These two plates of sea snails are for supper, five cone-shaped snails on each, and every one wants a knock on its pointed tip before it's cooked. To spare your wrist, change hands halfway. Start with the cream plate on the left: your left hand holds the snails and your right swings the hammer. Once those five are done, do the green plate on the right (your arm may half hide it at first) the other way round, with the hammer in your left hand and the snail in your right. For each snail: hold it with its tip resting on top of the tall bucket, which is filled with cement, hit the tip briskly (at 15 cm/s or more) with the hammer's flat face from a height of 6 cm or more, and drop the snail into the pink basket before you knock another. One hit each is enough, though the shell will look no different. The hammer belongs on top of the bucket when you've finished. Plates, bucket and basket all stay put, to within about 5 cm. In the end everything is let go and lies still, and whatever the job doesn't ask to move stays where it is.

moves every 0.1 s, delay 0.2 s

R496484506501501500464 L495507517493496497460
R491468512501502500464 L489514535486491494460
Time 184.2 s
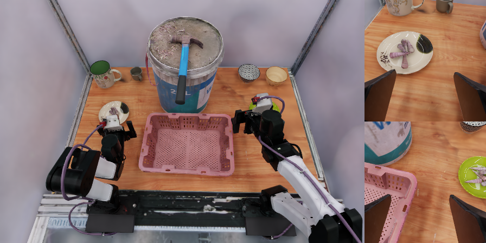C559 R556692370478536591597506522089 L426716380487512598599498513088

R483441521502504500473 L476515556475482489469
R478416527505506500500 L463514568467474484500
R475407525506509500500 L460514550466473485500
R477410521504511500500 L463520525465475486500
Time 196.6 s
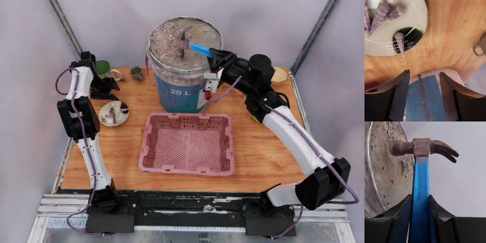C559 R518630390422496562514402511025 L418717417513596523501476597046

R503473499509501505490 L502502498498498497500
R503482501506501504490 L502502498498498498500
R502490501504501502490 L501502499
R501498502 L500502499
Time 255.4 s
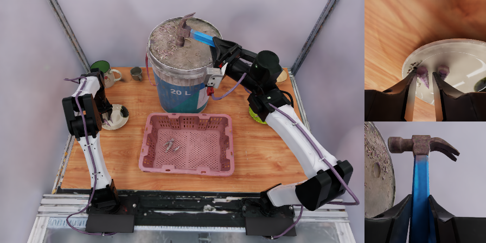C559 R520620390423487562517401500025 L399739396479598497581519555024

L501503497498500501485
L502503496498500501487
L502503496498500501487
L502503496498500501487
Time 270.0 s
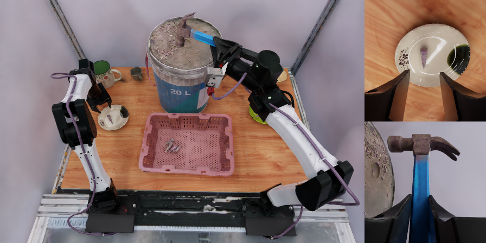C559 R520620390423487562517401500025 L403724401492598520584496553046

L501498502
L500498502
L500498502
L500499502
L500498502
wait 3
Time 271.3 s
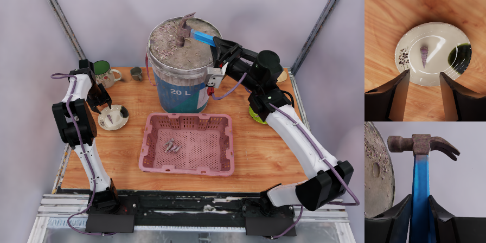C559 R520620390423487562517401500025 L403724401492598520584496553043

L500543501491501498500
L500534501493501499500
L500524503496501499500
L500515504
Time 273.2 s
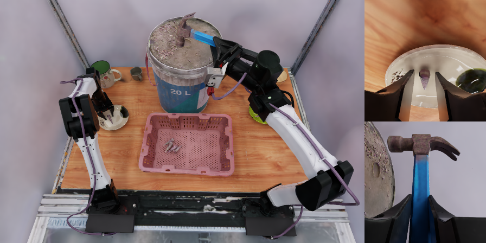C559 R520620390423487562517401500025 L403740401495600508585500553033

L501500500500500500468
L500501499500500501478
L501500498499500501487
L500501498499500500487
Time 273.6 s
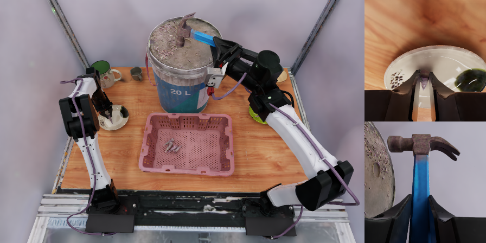C559 R520620390423487562517401500025 L403740401496600509585499553014

L500501498499499500487
L500501498
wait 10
L500494498501500501490
L500487498502500501490
L500476499505500502490
L499465499508500502490
L504440506515499503490
L509415514522498504490
L517393525529496503490
L524385529533496502490
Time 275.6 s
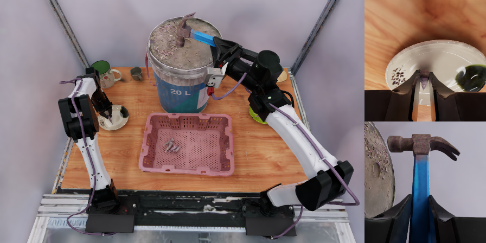C559 R520620390423487562517401500025 L403735401495599513584497554014

L530385527533496499490
L532386523533496497490
L533386516533496495490
L534383509533497494490
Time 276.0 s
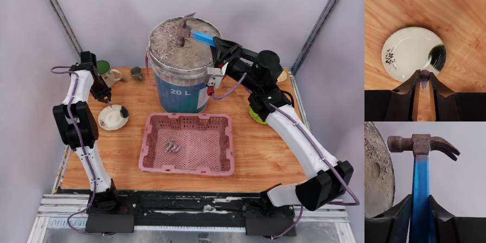C559 R520620390423487562517401500025 L410708410492592538582485555014

L536381501533498493490
L537378496534499492490
L537380487533499490490
L537382480532500489490
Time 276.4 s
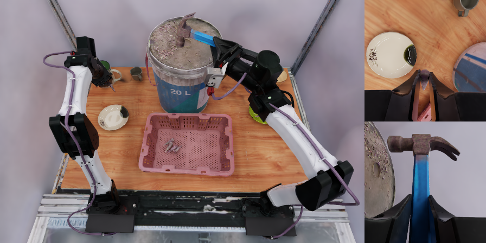C559 R520620390423487562517401500025 L419682413493579560579468552014

L537384472532501488490
L537385467531502487490
L542389463531504486490
L547390463531504484490
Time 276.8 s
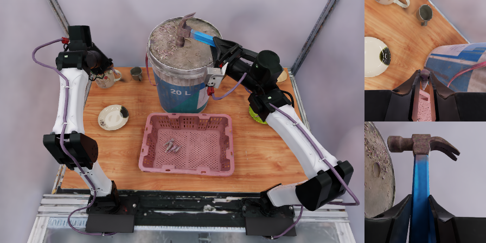C559 R520620390423487562517401500025 L428655409497563578574449543014

L559408473528505483490
L567421486525505481490
L569448504520504482490
L565467518515502484490
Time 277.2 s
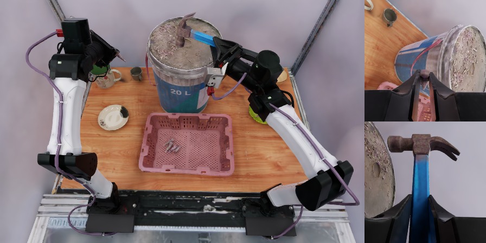C559 R520620390423487562517401500025 L445634403510545589568432527014

L562484527511500486490
L562494530509499487490
L555497523508498489490
L547493515508498490490
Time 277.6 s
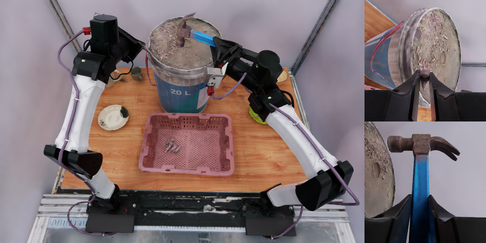C559 R520620390423487562517401500025 L468636410518541589560424523014

L526497508506497493490
L512506505503497496490
L502510503501497499490
L499509501501498500490
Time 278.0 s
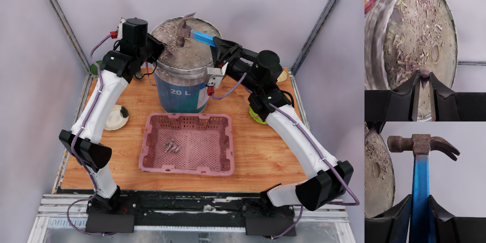C559 R520620390423487562517401500025 L481642413520541589556421524014

L499505500501500500490
L499510499500500502490
L498509496
L498508495499501503490
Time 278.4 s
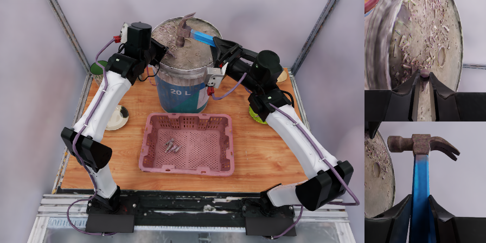C559 R520620390423487562517401500025 L481645415519541589555420526014

L497507493498501503490
L497507493498501503490
L497507492498501503490
L497507492498501503490
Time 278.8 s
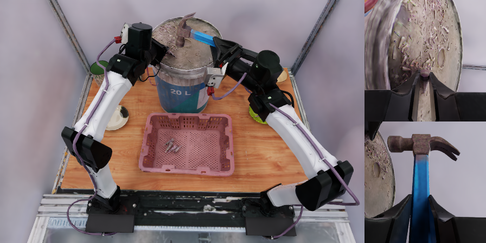C559 R520620390423487562517401500025 L481646416519541589554420525014

L497507492498501504490
L497506493497501504490
L497506493497501504490
L497506493497501504490
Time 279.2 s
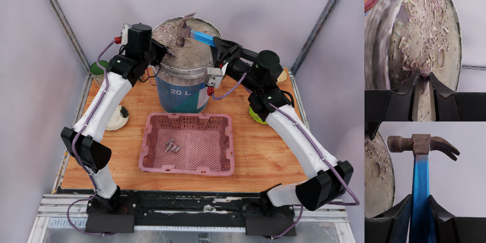C559 R520620390423487562517401500025 L481646416519540590554419524014

L497506493497501504490
L498506494497501503490
L499506497498501502490
L500506499
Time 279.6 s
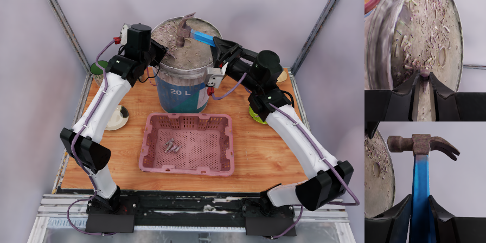C559 R520620390423487562517401500025 L480646414518541589555421525014

L501505500
L501505500
L501504501
L502504501
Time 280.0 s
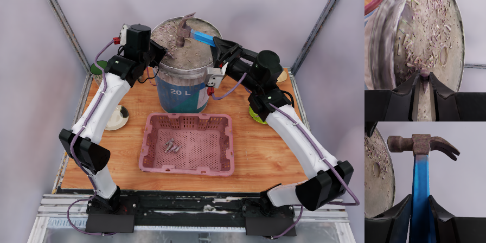C559 R520620390423487562517401500025 L480646414518541589556421525014

L502503501
L502503501
L501503501
L501503501
L502503501
L501503501
L501503501
L501503501
L501503501
L501503501
R491496507501499501490 L501503501
R483492515501498501490 L501503501
R484491515 L501503501
R488487509502498502490 L501502501
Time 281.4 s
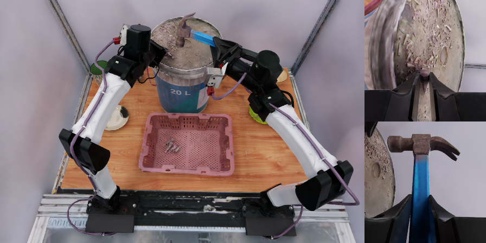C559 R519621392423488562516401501025 L480646414518541589556421525014

R493508500498499500490 L501502501
R495527497495498498490 L500502501
R493560500488498495490
R492589504482498492490
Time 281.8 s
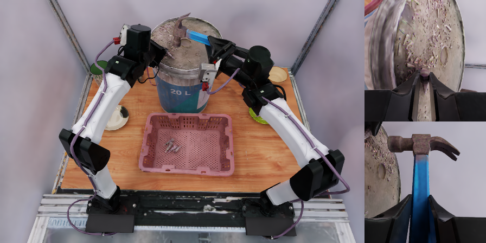C559 R516625396423492563514401505025 L480646414518541589556421525014

R494566501486498494490
R493543498489497495490
R495503493495497498490
R497466489502497501490
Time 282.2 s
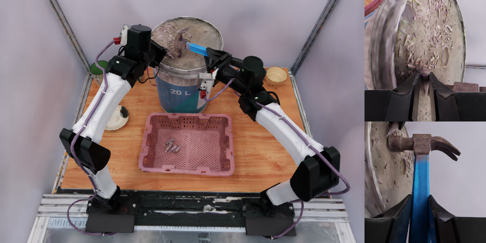C559 R516637398423496564513401509025 L480647414518541589556421525014

R507449480506498503490 L500482500504500498490
R517433470511499505490 L501464500508500496490
R516442472511499505490 L494440487513504499490
R513451474510499505490 L487418474518508503490
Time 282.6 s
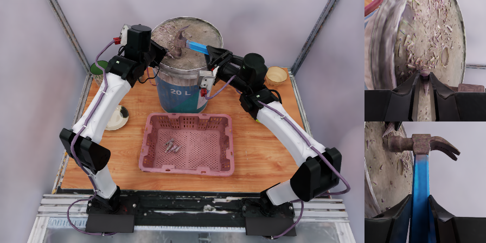C559 R517632397423496564513401509025 L480647414518542589557422525014

R508461482508498504490 L476407451523515510490
R505473488506498503490 L468396433528520515490
R503478491505498502490 L477416425529527521490
R503478491505499502490 L489440424528531525490
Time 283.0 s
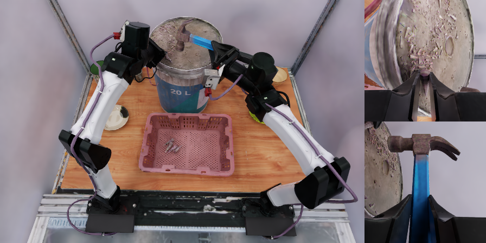C559 R519626392424491564515401504025 L479644406524548585572433518014

R503479491504499502490 L509482439521532526490
R503481492504499502490 L526519459513529526490
R502486493503499502490 L536539474508527523490
R501494496 L535543481507523520490
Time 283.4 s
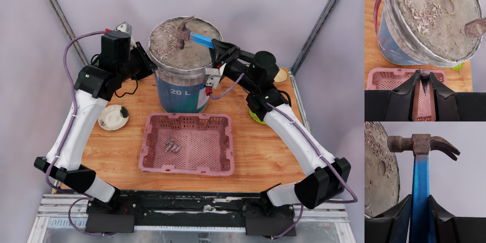C559 R520622391423488563516401501025 L476644384536551578590458486014

L529535480510521516490
R499503502 L526528481512520513490
R499504503 L523526483514519510490
R500504503 L521523486516518507490
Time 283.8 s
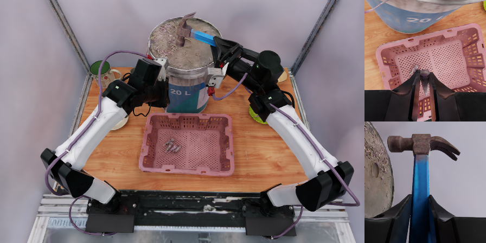C559 R520619389423486562517401499025 L484677370535575556591485462014

R500504503 L519523497519513500490
R500504503 L520523507520509494490
R499503503 L520511520521502487490
R499503503 L524496530522498482490
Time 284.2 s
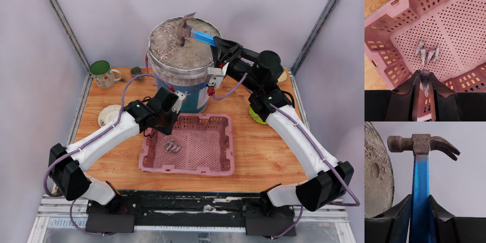C559 R520619389423486562517402500025 L483703357528586542581502442014

R500503503 L529471536523496479490
R500503503 L531456537523495477490
R500503503 L531449536522495478519
R499504503 L528450533520494479519
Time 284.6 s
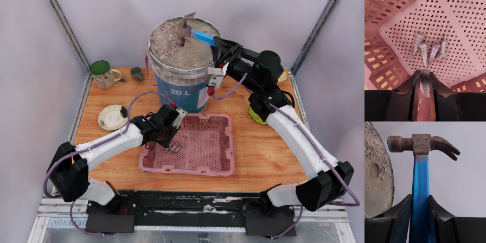C559 R520619389423486562518402500025 L482714356528586542579505439014

R499504503 L525452530519494480518
R499505503 L523453528518494481500
R499505503 L523455526516495482500
R499504502 L521463523513496484500
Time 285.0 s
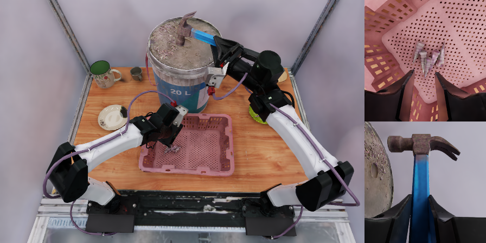C559 R520619390423486562518402499025 L484711359531582548580505440032

R500503501 L519474519510497488500
R498503507492503504490 L516480517507498491500
R496505513485506509490 L513483514506499493500
R491508522474510518490 L511487510505500495500
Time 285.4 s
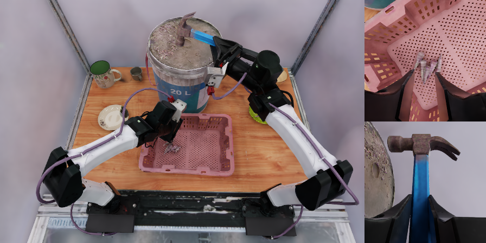C559 R520620390423486562518402500025 L486705362536576555582502443032

R487508527466514525490 L507494506503500497500
R483510525461516531490 L502501502
R484511522459519534490 L500503500
R487515517460522537490 L499504499
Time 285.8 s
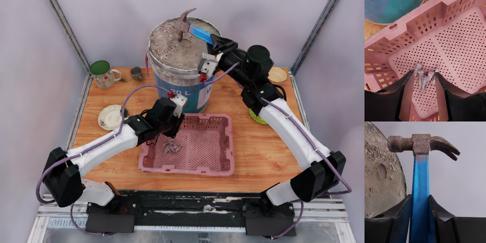C559 R516622399433491573536409522025 L489701365540570559583500444032

R488517513461525539490 L499505498
R486519507464527541490 L499505498
R485519503466528542490 L499505498
R484518497471530544490 L498504498
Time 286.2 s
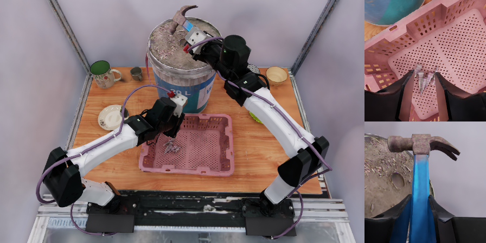C559 R509626405452500588569439538025 L490701365540570559583500444032

R485517492474532545490 L498503498
R487515488480533544490 L499503498
R488513485484533542490 L498503498
R495521485487528530490 L499502498
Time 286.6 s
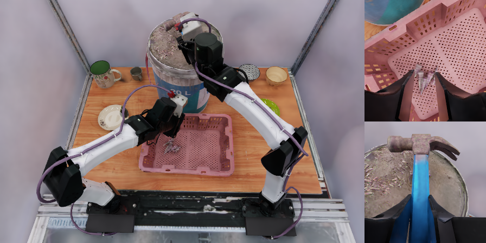C559 R501631406477508597595481525025 L490701365540570559583500444032

R500528487489523519490 L498503498
R506533489490515507490 L498503498
R508534491490510499490 L498502499
R507532492491505495490 L498502499
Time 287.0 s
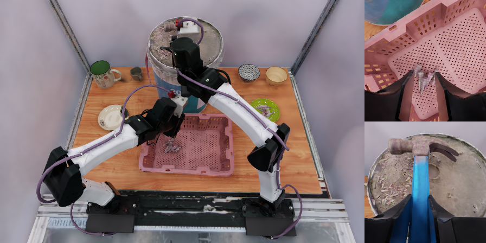C559 R497637404496514599600507503025 L490701365540570559582500443032

R504532492491503493490 L498502499
R503527492492502493490 L498502499
R504519492494501494490 L499502499
R503514492495501495490 L499502499
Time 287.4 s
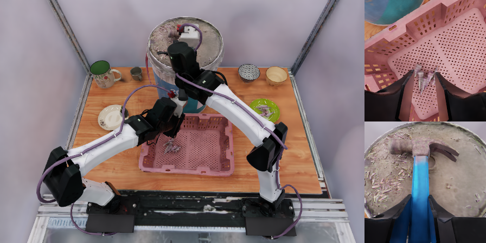C559 R498643404500518598600507499025 L490701365540571559582500443032

R503513492496501494490 L499502499
R504510492496501495490 L499502499
R503509492496501495490
R503508492497501495490
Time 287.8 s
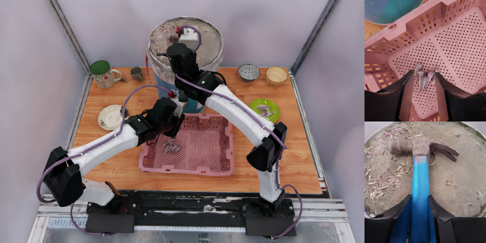C559 R498644404500519598600506499025 L489701365540571558582500443032

R503506493497501496490
R503505494498500497490
R503505495498500497490
R503505496498499497490
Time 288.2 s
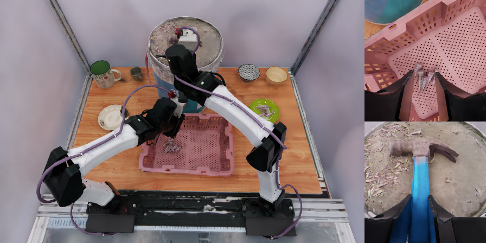C559 R498645403502520598600505497025 L489701365540571558582500443032

R502505497497499497490
R502505497497499497490
R502505498497499497490
R502505498498499497490
